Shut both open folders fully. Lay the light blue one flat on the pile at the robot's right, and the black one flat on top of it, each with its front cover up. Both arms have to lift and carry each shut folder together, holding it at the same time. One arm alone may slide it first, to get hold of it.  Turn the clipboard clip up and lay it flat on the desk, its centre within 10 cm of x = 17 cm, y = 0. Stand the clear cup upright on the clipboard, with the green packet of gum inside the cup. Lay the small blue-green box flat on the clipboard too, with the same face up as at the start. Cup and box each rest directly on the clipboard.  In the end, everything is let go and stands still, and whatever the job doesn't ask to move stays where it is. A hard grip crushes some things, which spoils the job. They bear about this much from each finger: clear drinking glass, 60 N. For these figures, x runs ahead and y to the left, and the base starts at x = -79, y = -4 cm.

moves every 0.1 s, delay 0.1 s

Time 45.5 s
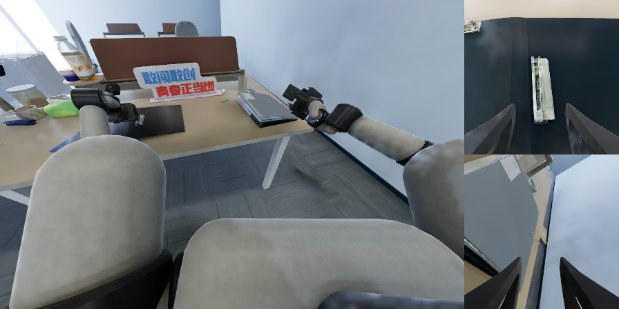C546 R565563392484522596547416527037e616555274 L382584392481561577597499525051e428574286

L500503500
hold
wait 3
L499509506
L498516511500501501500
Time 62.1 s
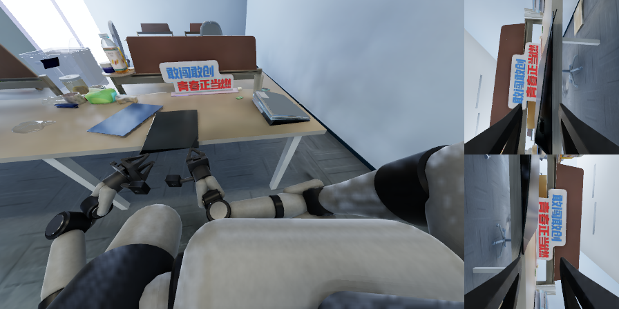C546 R460588339454499589500400499037e560585289 L422590333549501587505600496040e437596222

R483502497 L486497499502502503500
R487502497 L489498498502502502500
R490502498 L490499499
R491502498e492507494 L492498499502501502500
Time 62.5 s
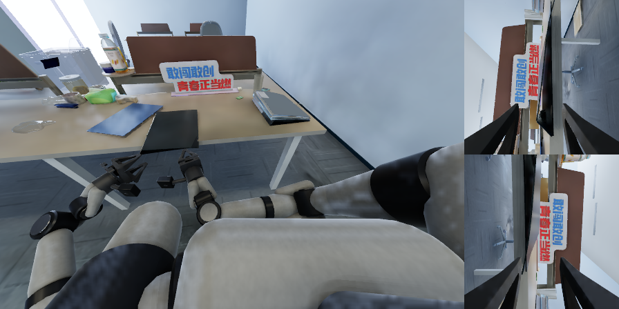C546 R454589339454499589500400499037e554586289 L416590332552501586502600497044e433593226

R492503498e492507494 L493498499502501502500
R491504498 L493498500
R491502499 L492498500502501501500
R493501499 L495498500
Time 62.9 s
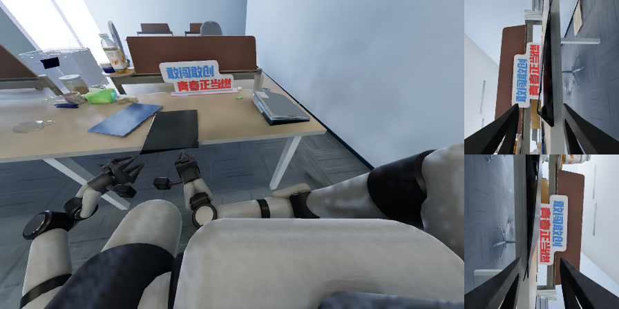C546 R451589338454499589500400499037e552587288 L414590331552501585501600498044e431593227

R496502499 L498498501
R498503499 Le495496498
R498503499 Le495496498
R498503499
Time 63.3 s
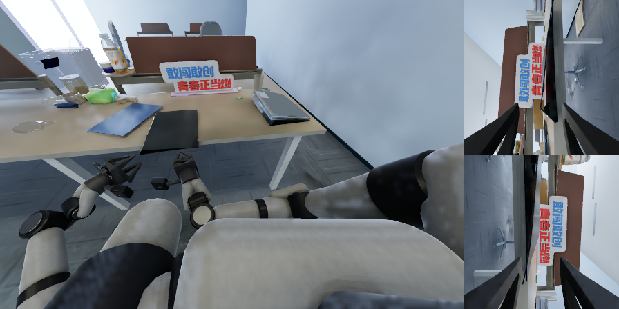C546 R450589338454499589500400499037e551587288 L412589331553500585500600500044e430592228

R499502500
hold
hold
hold
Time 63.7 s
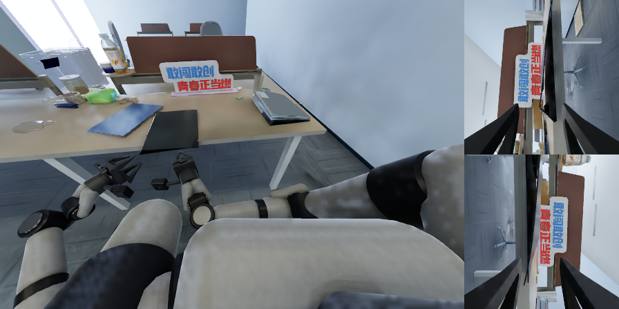C546 R450589337453499588500400499037e551587287 L412589331553501585500600500044e430592228

hold
hold
hold
R501505514 L502504513
R503508527500499500500 L503508525500499500500
